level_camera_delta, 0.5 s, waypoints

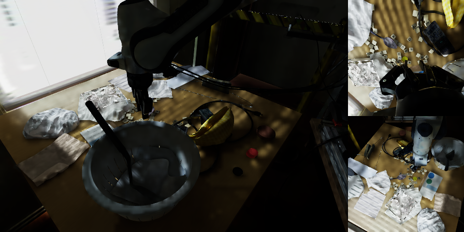R -100 444 559, -1 100 1, 46 2 -89, 46. Camera 534, 1 64 77, 100 -2 0

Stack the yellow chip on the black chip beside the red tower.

R471532508499499497499
